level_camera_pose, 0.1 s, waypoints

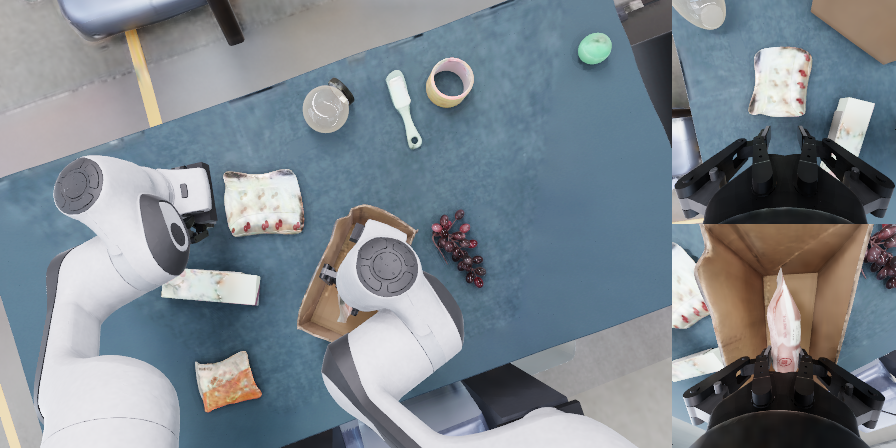R 35 835 -58, -7 99 -15, 92 1 -38, 37. L -240 853 89, 18 98 2, 17 -1 -98, 42. Camera 952, 0 100 7, 100 0 0
R509709235493599485592501462037 L440713272518598502517499402042

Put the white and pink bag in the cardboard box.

R508713235492598483593501463037 L439713273516599502516500401042
